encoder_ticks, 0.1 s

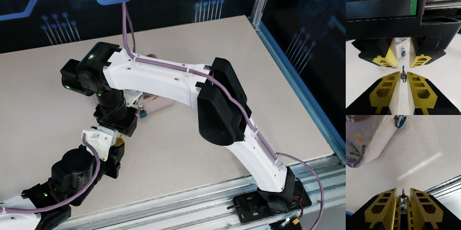R joints 54 130 123 -84 -2 89, 250 52 114, -5 1 -100, -57 -82 2, 24. L joints -56 69 12 34 -20 -8, 227 68 106, 76 -53 -38, -57 -82 -1, 12. Camera -103 -8 702, 53 -13 -84, -23 -97 0
2660,3527,3444,1096,2021,3055,24,1408,2833,2187,2435,1822,1961,12

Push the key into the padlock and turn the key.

2660,3527,3444,1096,2021,3055,24,1411,2834,2184,2447,1826,1960,0
